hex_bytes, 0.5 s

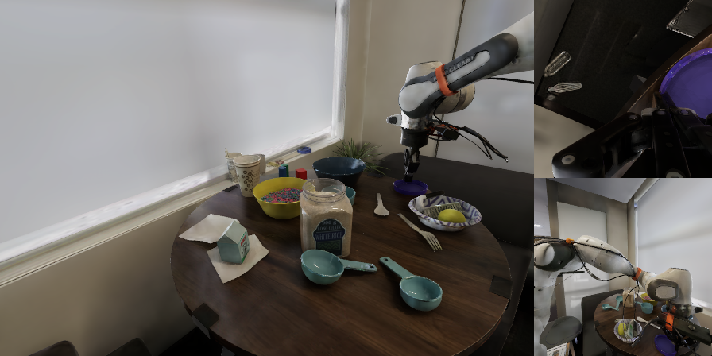R 434 372 805, 0 100 0, -32 0 -95, 2. Camera 393, -3 38 92, 100 8 0

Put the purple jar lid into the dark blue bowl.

7FA8035B48047FA7FCFE9
